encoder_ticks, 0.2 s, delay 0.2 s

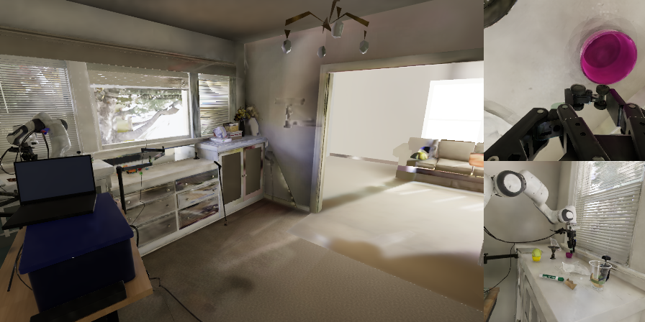R joints 13 25 14 -92 -16 121 74, 646 265 63, 14 -8 -99, 64 77 3, 39. Camera -2048 -81 601, 79 -56 -25, -58 -82 0
2197,2328,2204,997,1864,3422,2887,39

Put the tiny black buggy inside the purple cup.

2233,2344,2205,1049,1850,3366,2931,0
